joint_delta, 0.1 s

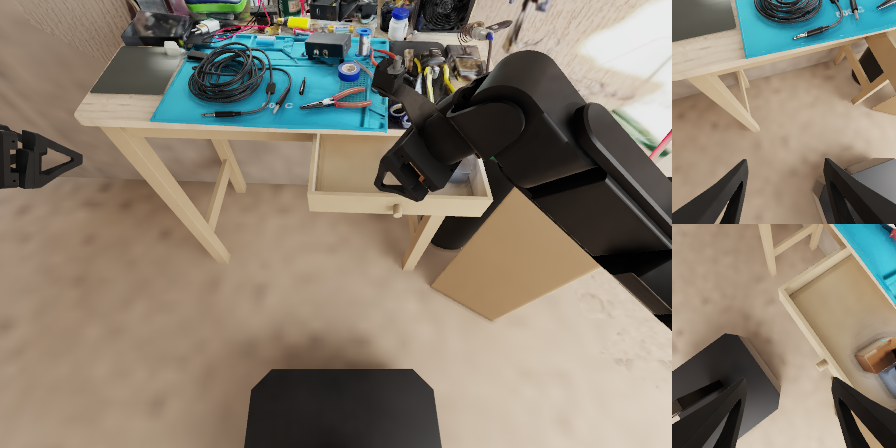R joints -39 29 46 -119 -49 -8 88, 493 -59 148, 30 41 -86, 81 -58 0, 68. L joints 2 -47 17 103 56 -18 -73, 519 421 146, 64 -20 -74, -30 -95 -1, 59. Torso joints 19. Base. Camera 220 24 464, 50 0 -87, 0 -100 0

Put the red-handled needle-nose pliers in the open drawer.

R500500500500500500500502 L500500500500500500500501 B509496501
